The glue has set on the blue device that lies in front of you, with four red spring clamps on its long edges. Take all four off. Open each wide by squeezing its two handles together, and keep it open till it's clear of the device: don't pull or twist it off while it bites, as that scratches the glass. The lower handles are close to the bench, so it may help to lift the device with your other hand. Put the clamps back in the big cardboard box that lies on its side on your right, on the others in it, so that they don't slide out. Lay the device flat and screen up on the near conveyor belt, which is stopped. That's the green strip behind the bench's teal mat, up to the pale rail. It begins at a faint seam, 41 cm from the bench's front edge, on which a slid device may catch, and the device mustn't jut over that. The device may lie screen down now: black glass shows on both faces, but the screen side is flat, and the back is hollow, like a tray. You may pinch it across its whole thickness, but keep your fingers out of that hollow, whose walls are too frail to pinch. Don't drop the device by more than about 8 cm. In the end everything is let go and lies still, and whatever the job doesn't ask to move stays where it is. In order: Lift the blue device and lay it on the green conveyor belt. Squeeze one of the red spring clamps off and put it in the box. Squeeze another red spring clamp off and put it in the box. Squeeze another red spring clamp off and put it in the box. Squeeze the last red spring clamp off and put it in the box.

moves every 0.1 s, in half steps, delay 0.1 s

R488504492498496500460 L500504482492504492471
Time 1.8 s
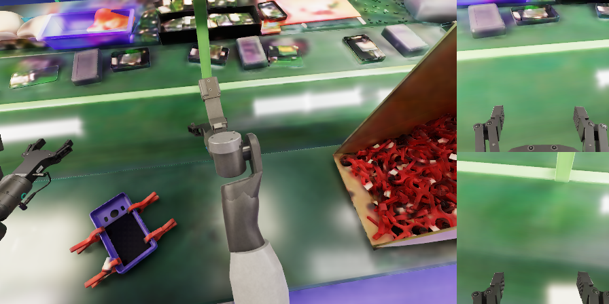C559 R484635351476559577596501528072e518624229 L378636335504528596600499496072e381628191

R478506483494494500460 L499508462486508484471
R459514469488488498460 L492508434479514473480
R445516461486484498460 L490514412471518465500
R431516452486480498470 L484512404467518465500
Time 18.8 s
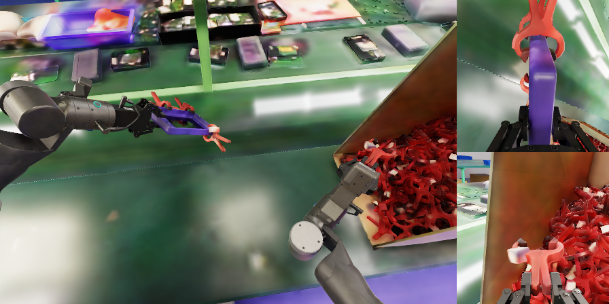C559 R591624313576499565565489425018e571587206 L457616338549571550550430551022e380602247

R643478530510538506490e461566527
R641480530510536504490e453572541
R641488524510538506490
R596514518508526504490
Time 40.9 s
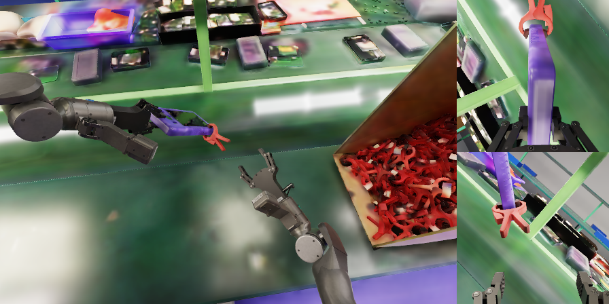C559 R513643327445495583564434539071e556608203 L457617338549570551451571449022e363547257

R429506550502476486500
R447502553502492496500
R455502543
R463500539
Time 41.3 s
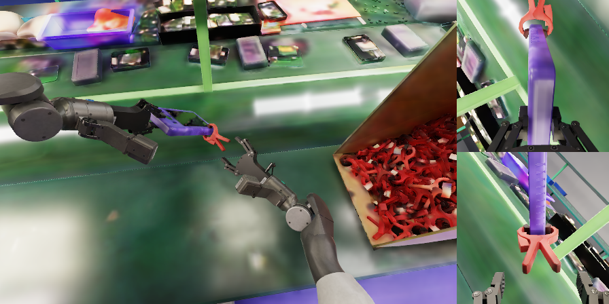C559 R499645336432499573552429548071e552611216 L457617338549570551451571449022e363547257

R479500523
R492502508
hold
hold
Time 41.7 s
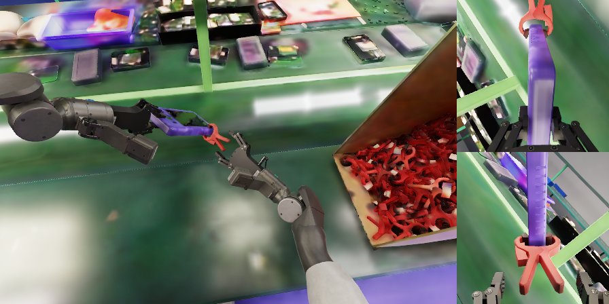C559 R496644340432499573552429547071e549612220 L457617338549570551451571449022e363547257

hold
R500502500498500498460
R500500500498500498460
R500498498500500500460
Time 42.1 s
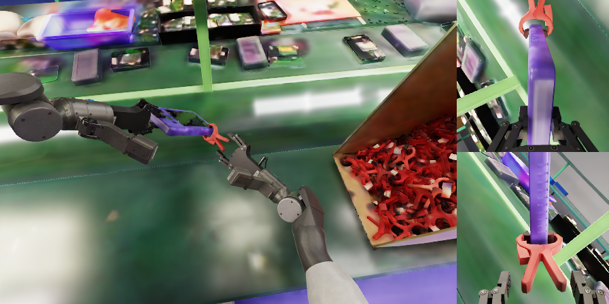C559 R496645341432500573552429548050e549612220 L457617338549570551451571449022e363547257

R500500498500500500460
R500500500500500500468
R500498500500500500482
R500498500500500500482
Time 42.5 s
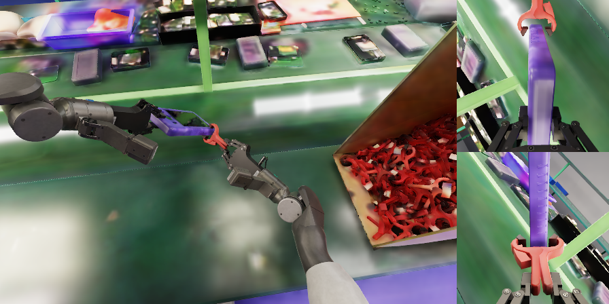C559 R496645340432500573551429548019e550612220 L457617338549570551451571449022e363547257

R500500500500500500482
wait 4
R518500482
R535500465
R563496446500510506490
R584492436502520510490
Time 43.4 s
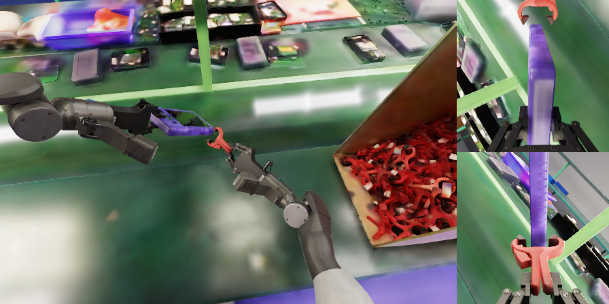C559 R501645336433500574553430547019e552610215 L457617338549570551451571449022e363547257

R600492440499542520490 L486514514504496496490
R607486453499558530490 L473530525508492494490
R605484455499564534490 L449562539512486492490
R607484457499566534490 L437578550516480488490
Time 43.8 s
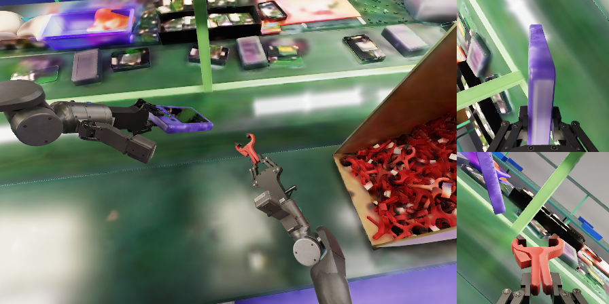C559 R522642326461491592576440526019e554608197 L454619342550565557455576452022e361550256

R607480457499566534490 L427588554516478486490
R607480457499564534490 L429588552516478486490
R611478459501564534490 L429588552516478486490
R613480459501566532490 L429588552516480488490
